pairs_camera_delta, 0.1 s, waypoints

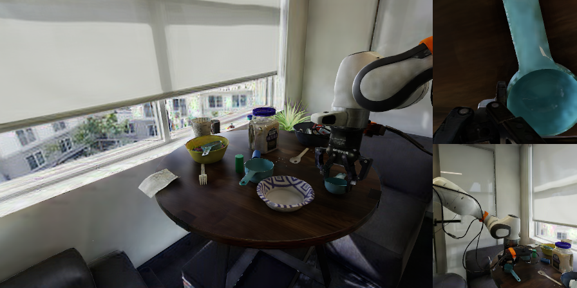R 339 116 623, -3 97 25, 60 22 -77, 61. Camera 389, -7 -92 -38

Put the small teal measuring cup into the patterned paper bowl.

position x=-17 y=-45 z=-20 rotation rx=-0.1 ry=-0.4 rz=+0.0 grip=-40
